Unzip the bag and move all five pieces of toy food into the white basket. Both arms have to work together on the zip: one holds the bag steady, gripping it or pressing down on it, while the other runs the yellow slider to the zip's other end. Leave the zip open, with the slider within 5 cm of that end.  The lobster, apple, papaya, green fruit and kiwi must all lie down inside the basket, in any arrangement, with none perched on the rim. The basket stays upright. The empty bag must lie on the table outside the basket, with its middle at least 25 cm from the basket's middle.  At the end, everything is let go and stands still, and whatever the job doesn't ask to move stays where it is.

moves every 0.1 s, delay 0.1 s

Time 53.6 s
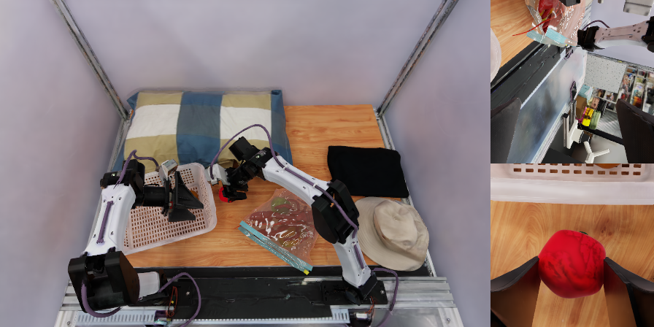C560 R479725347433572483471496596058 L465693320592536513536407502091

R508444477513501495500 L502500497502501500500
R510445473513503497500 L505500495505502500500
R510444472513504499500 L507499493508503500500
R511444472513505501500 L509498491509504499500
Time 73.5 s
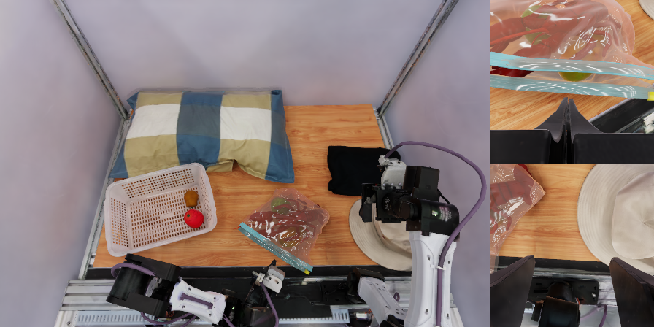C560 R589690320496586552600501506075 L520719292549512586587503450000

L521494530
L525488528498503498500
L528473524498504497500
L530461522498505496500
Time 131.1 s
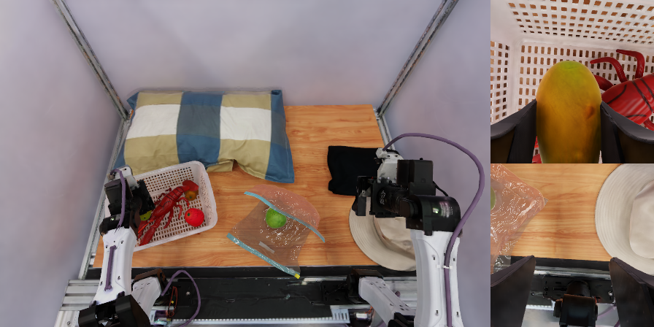C560 R583684321494584553600506503074 L408724339481570568594492534052

R515519495497496495500 L474512518508496510490
R510519494496497497500 L478513515508497509490
R505516493496497499500 L481512513507498508490
R501515492495498500500 L483506514508498507490
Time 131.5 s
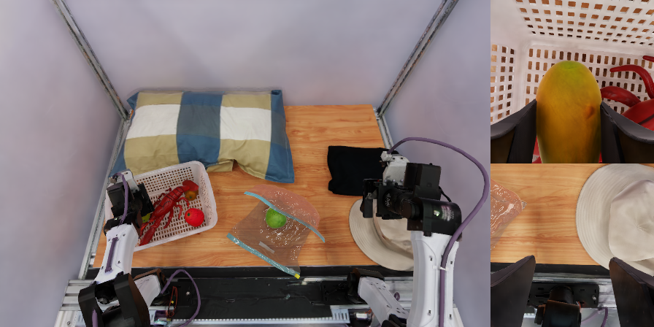C560 R589687322499583555600499503074 L404732341478570567593495536052

R499513492495498501500 L484504513508498507490
R498513491495498502500 L487506509506498505490
R498513491494499502500 L489505507505498505490
R498514490494499502500 L490506505504498504490
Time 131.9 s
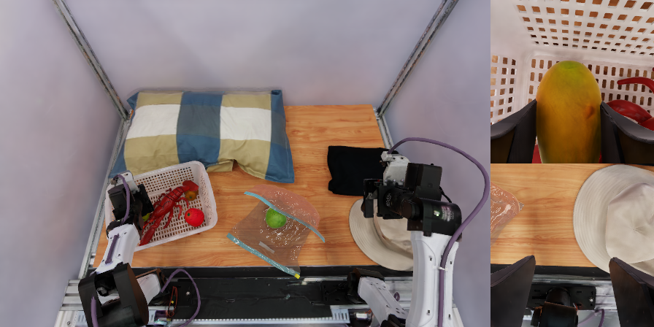C560 R590687322499583556600499504074 L402735343475567570593496536052

R498512491495499501500 L492507503503499504490
R498508492496499501500 L492507502502499503490
R498504494 L493507501501498503490
R499502495 L493508500500498503490
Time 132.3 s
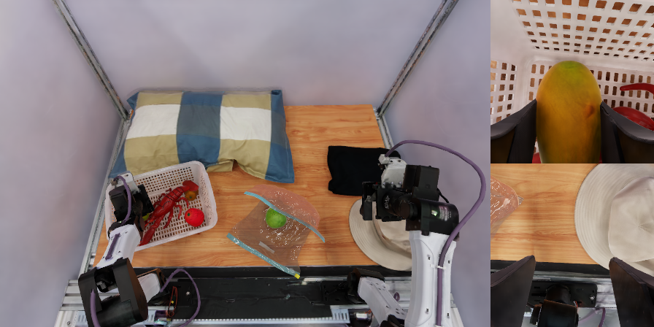C560 R589690321498585553600499505074 L402737344475565572593496537051

R499502497 L494507499500498503490
R500501498 L495505499500499503490
L495504498500499503518
L495503498500499503518
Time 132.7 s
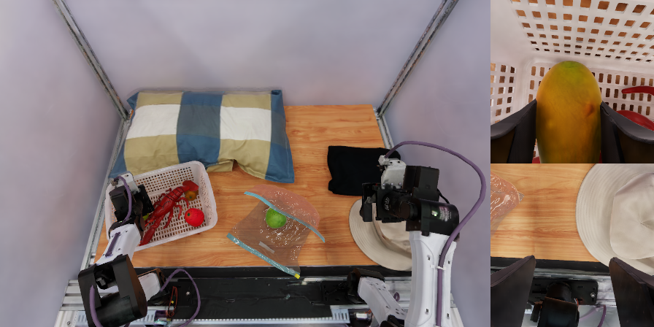C560 R589690320497585552600500505074 L401738344474565572593496537052

L495503498500499503516
L494500500501499503500
L495500500501499503500
L495500500
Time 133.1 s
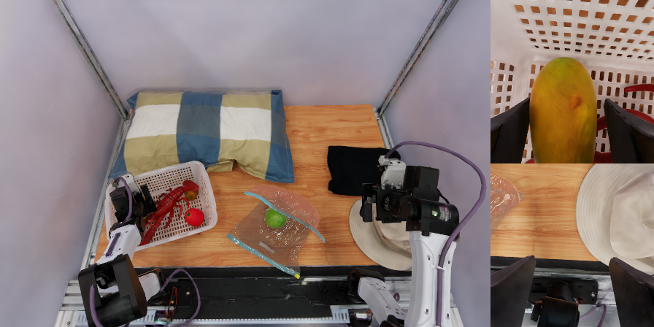C560 R589690320497586552600500505074 L401738344474565572593497536068

L495500500
L496501499
L497500499
hold
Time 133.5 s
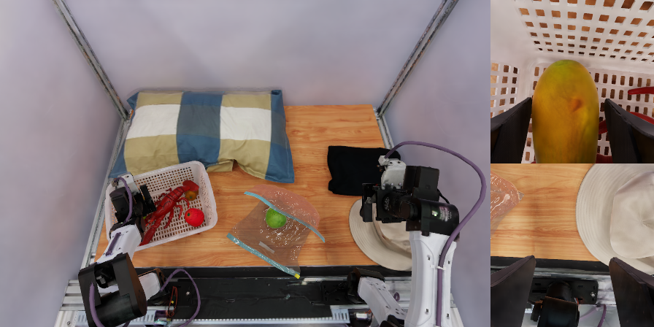C560 R589690320497586552600500505074 L400739344473564572593498537068

hold
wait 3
L502496499
L503492497
L504482493
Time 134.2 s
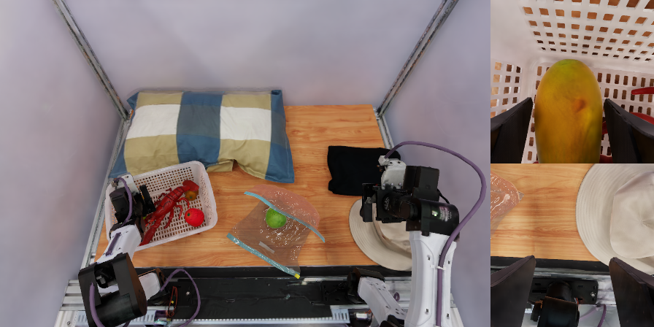C560 R589690320497586552600500505074 L400739344472564572593499537068

L506472489
L511459486501500499513
L515449486502501499513
L527445489504502498520
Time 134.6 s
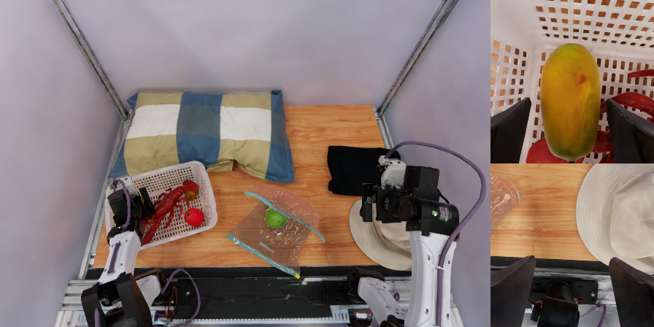C560 R589690320497586552600500505074 L401733339472564571593499538076

L540447490505503497511
L549461492504504495508
L549471493504503494500
L544476495505501494500
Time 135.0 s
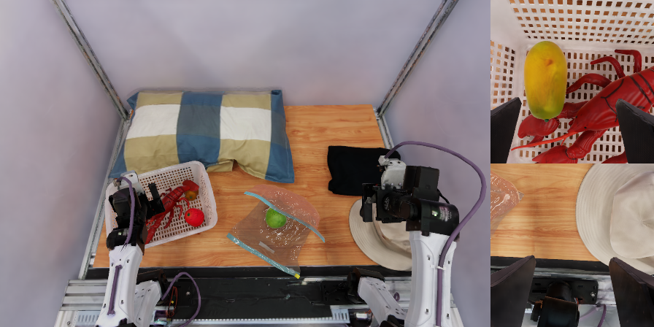C560 R589690320497586552600500505074 L413719337477560577595498530091

L530480498505498495500
L529476500507498495500
L531472501509498494500
L540469502510499494500
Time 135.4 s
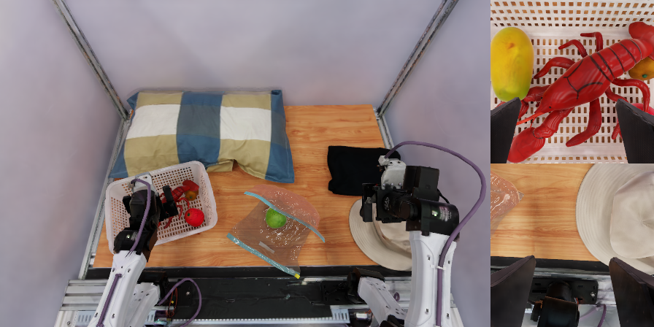C560 R589690320497586552600500505074 L425718335482560578596495526091

L533470503510499494500
L531471502510498494500
L531472500510497493500
L540472498510499493500
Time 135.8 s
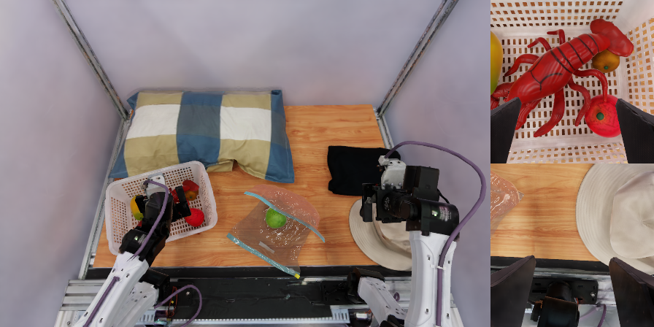C560 R589690320497586552600500505074 L436714335488556582597491521091

L533473500509499493500
L530472499510498492500
L531475498509498492500
L540475495509501491500
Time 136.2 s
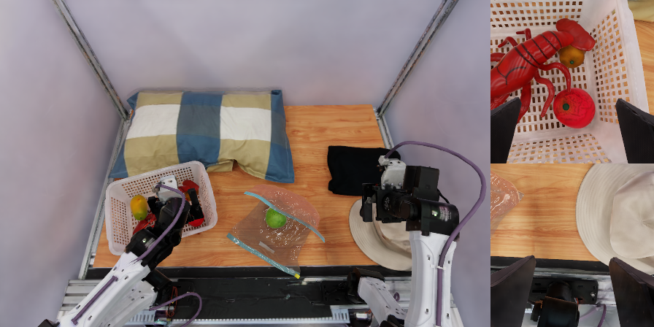C560 R589690320497586552600500505074 L448710333494551586598486515091

L534476497508500492500
L532475496508499490500
L533475495508499489500
L542473491509502488500
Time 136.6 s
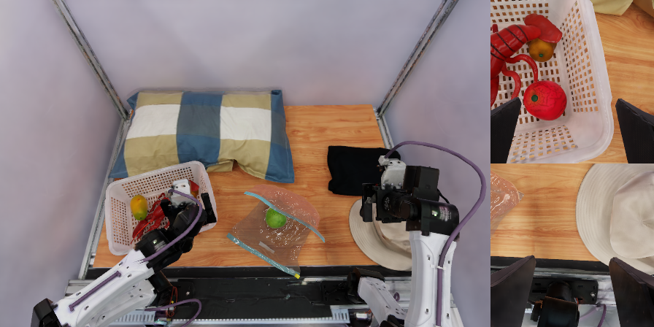C560 R589690320497586552600500505074 L459708331501548588598482509091

L534475493508501489500
L534475493507501488500
L536474492507501486500
L543472488508503484500
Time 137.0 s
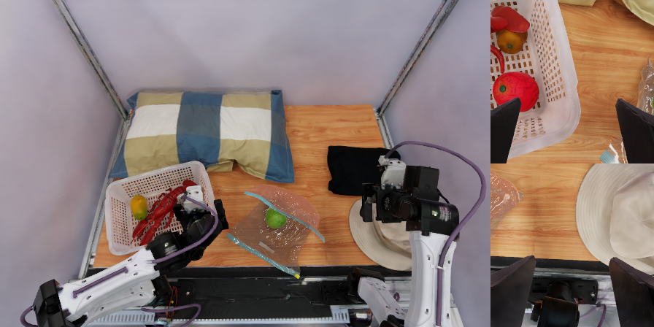C560 R589690320497586552600500505074 L469708327508546589598479502091

L537473490507503485500
L536474489506503483500
L538475488506504482500
L544475484506506480500
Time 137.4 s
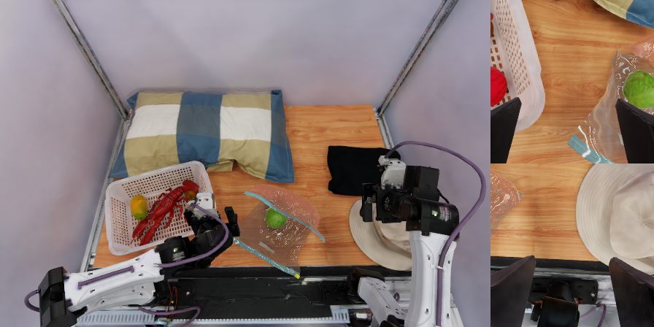C560 R589690320497586552600500505074 L480706322518542589596472494091

L550479485507508477500
L549484491508507475500
L546493503511506473500
L544499512514505473500
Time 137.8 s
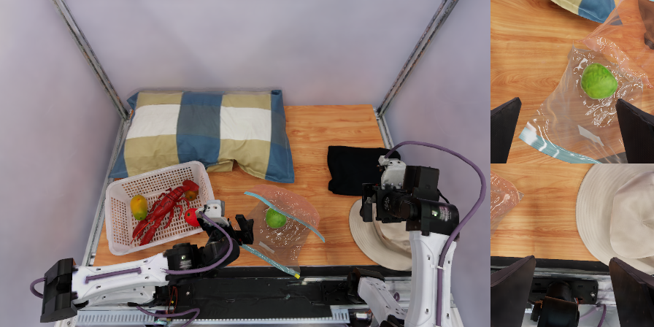C560 R589690320497586552600500505074 L493705318533533589589458483091

L541495520516505473500
L540486522516505472500
L537476521515505472500
L529469511512506475500
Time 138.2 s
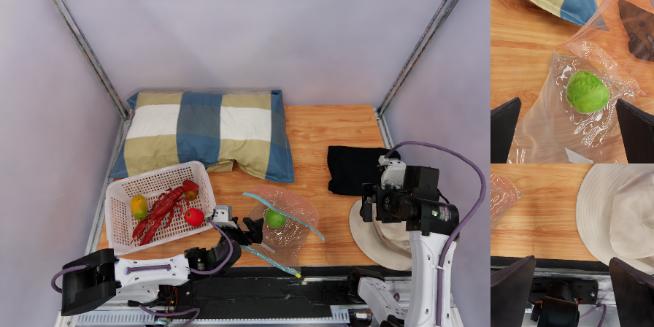C560 R589690320497586552600500505074 L501714324538519591583449476091

L525469507511506478500
L521473506510506480500
L519482507509505484500
L516488505508505487500
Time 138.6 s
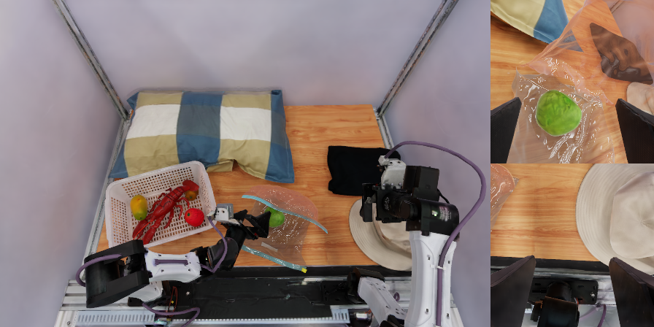C560 R589690320497586552600500505074 L507712328541505591574440470091

L515485503507505488500
L513483501506505489500
L512485501506505490500
L513487502506505491500
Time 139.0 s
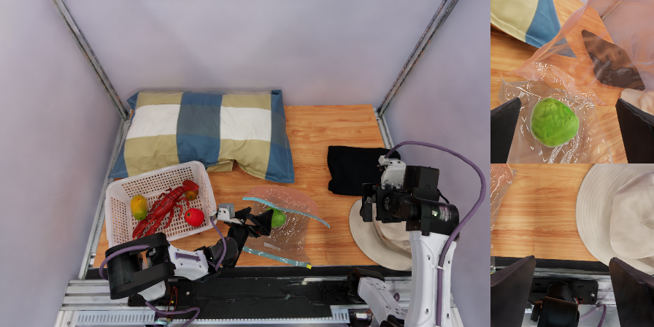C560 R589690320497586552600500505074 L509712330542498591570437467091

L513490502505505491500
L512489501504505493500
L511486499504505493500
L510484497503504494500
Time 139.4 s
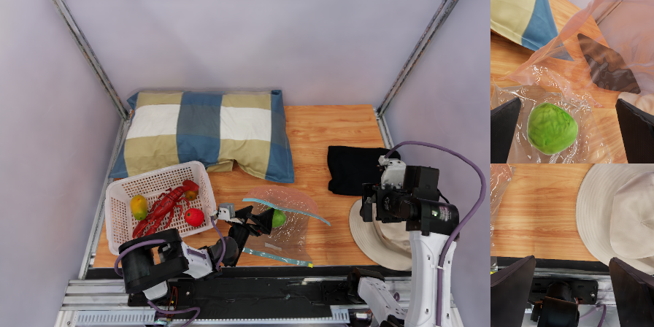C560 R589690320497586552600500505074 L510713332542495590567435465091

L509487497503504495500
L509489497502504496500
L509489497502504496500
L508491498502504497500
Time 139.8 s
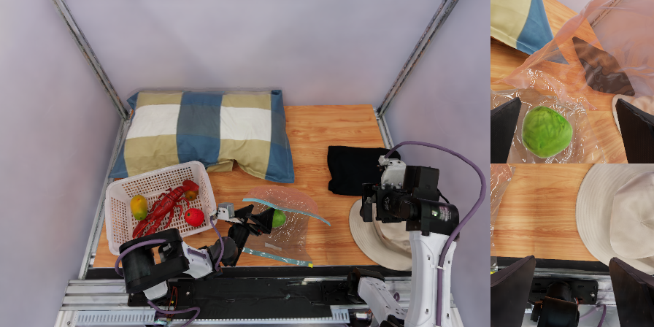C560 R589690320497586552600500505074 L511711332543492590565434463091

L507493498502503497500
L506494499
L504496500
L503496500
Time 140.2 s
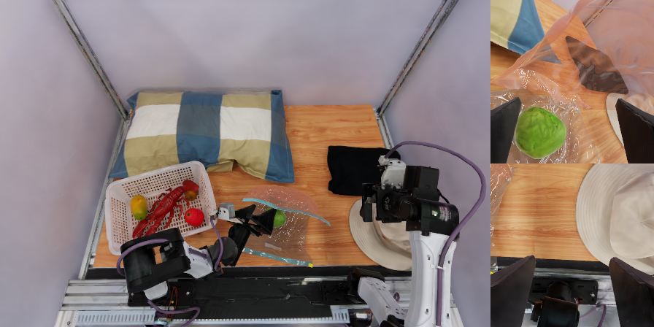C560 R589690320497586552600500505074 L512710331545490589563433460091

L501497500
hold
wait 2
L500498499498496502500
L499495497496493503500
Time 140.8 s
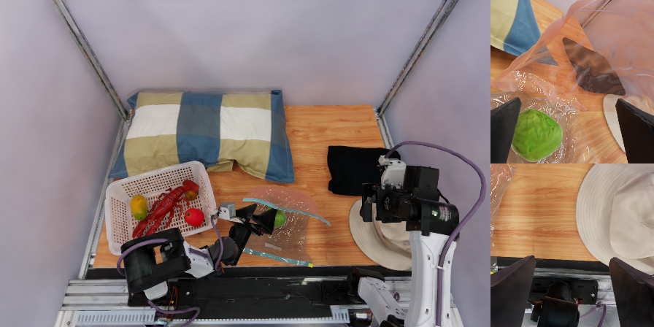C560 R589690320497586552600500505074 L513709331545489588562433460091

L500496497493487505500
L499498496491482506500
L501516503491479508500
L501534509491478510500
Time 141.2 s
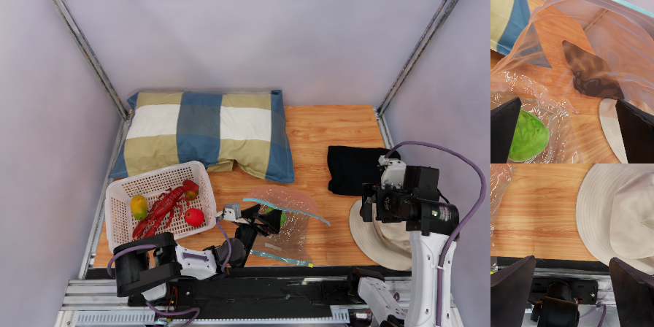C560 R589690320497586552600500505074 L516705329539492592565432466091

L501547513491478512500
L502552513491478512500
L503546510490480511500
L503542507489482511500
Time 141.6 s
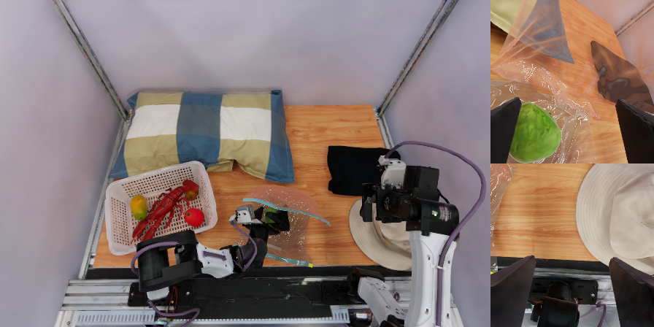C560 R589690320497586552600500505074 L520715333523502597575436483091

L501542503485484514500
L499545500482486517500
L495548497481487519500
L489550495482488521500
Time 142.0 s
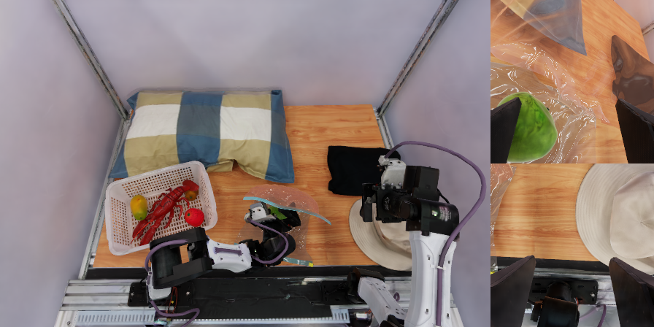C560 R589690320497586552600500505074 L527721335512515598579439500091

L484551493483490522500
L480551492484493521500
L480549491485496519500
L481547492486497517500
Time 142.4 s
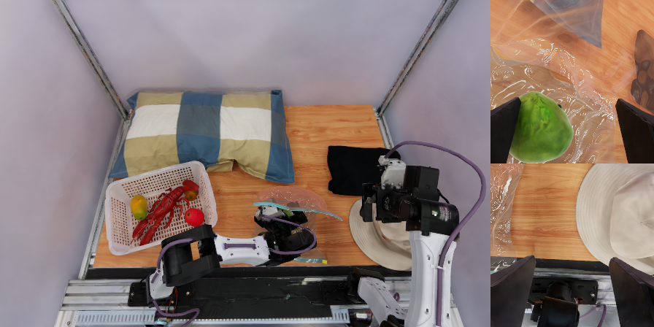C560 R589690320497586552600500505074 L530727336501528596584447514091

L484533495490496514500
L488519498493495510500
L488513502495496508500
L485513505497496507500
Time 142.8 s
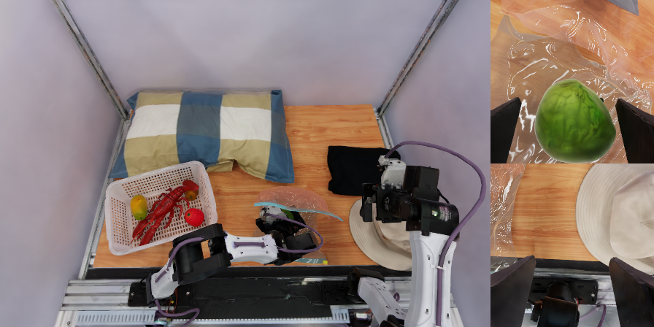C560 R589690320497586552600500505074 L530736333499539592588457519091

L483512505498496507500
L484509505500496506500
L486507503500497506460
L487506502501497506460
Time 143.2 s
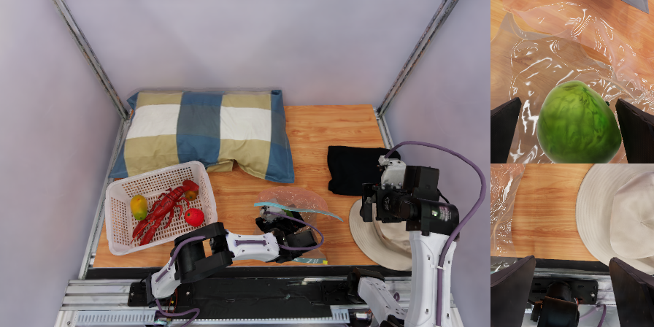C560 R589690320497586552600500505074 L529738334497541591588459521086

L487506502501497506460
L487505503501497506476
L488503503501497505476
L489502503501498504476
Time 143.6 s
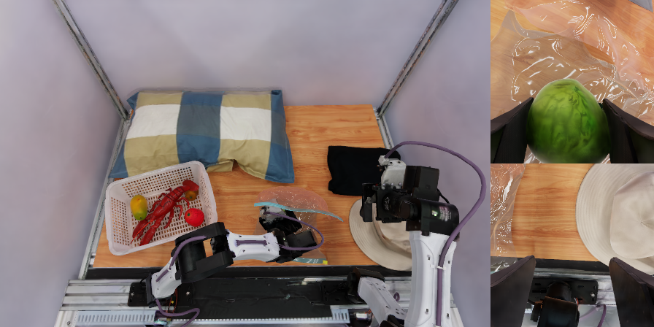C560 R589690320497586552600500505074 L528739334496541591589459522064

L491502503502498504490
L493501502502499503490
L494501501502499503490
L496501501
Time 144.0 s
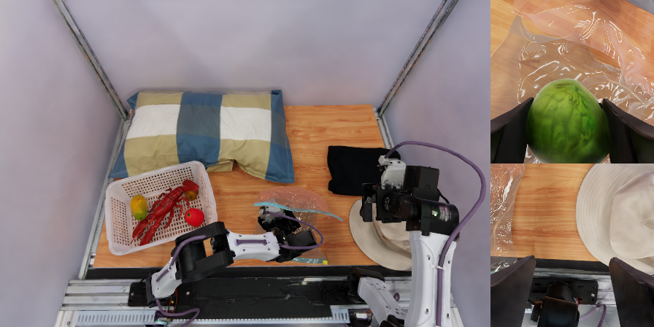C560 R589690320497586552600500505074 L527739335494541591589461523064

L496502500
L498502500
L498502500
L499502500
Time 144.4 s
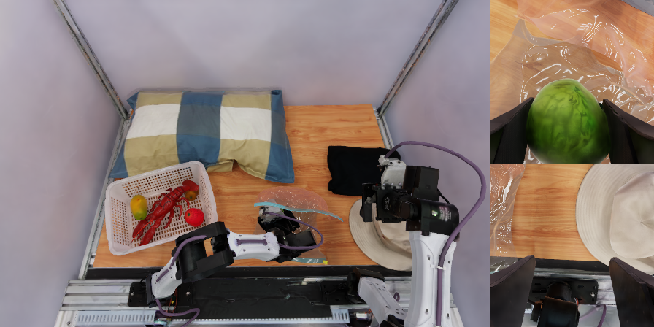C560 R589690320497586552600500505074 L526739335493540592589462523064

L499502499
L499502499
L499502499
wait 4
L500500499500499498490
L501499498501499497490
L503494497505497493490
L505489495508496489490
L506479493512497485490
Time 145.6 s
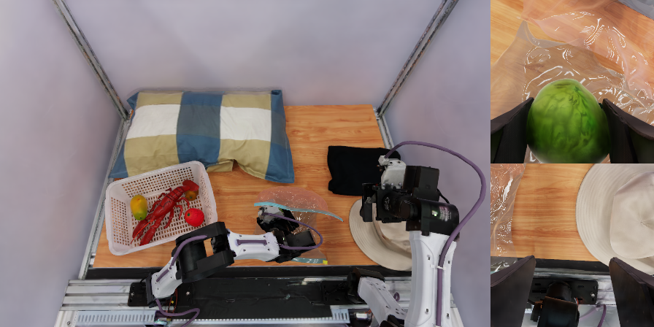C560 R589690320497586552600500505074 L525739335492538592588460524064

L508470492516498482490
L508457491519502481490
L510445491521505479490
L512436491523508479490
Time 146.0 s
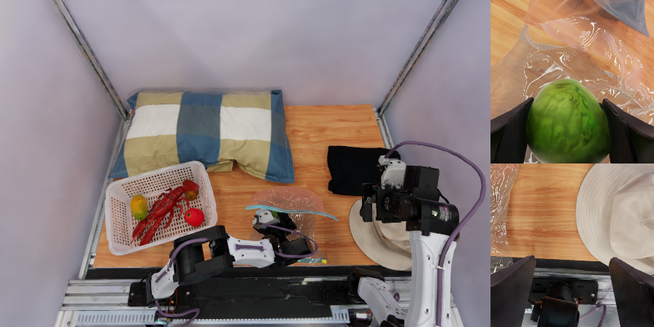C560 R589690320497586552600500505074 L523736334493526596584450519064

L516426493524508478490
L515420492523509479490
L514427493518508481490
L507424489518509484490
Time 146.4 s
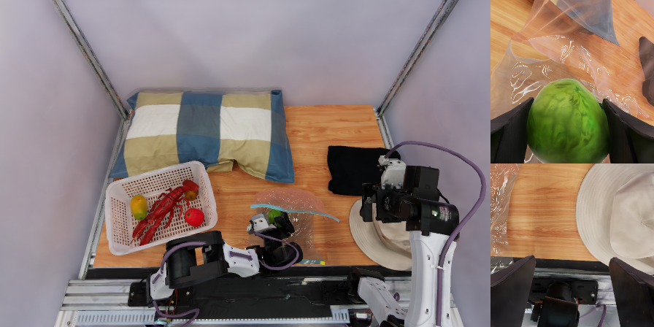C560 R589690320497586552600500505074 L523730332501511599583444505064

L500426483514512490490
L495429478511514496490
L491434474506516502490
L491442472503518507490
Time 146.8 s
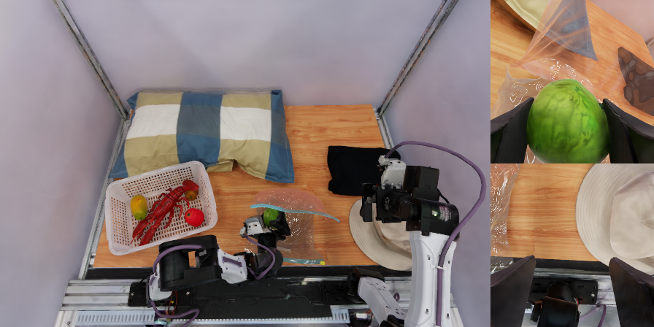C560 R589690320497586552600500505074 L519718329508501600584446494064

L491454470501519513490
L490467469500520519490
L490477468498520523490
L488482469498520525490
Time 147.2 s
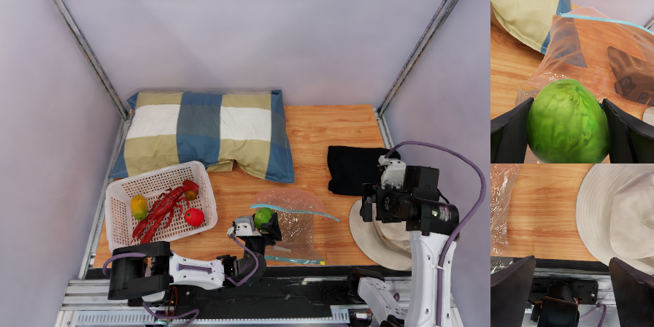C560 R589690320497586552600500505074 L511704322518501598588454484064

L484486475496516523490
L480490481494511521490
L475496492491503515490
L473495500489495507490
